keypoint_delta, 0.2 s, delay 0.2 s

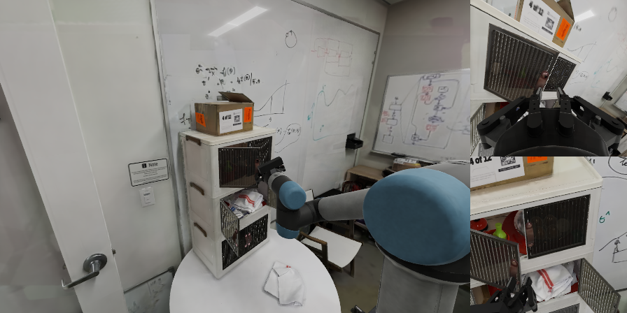R 129 314 783, -15 8 98, 91 -38 17, 34. Camera 1009, 0 31 95, 100 1 0

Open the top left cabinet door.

R543500521469514480436486492
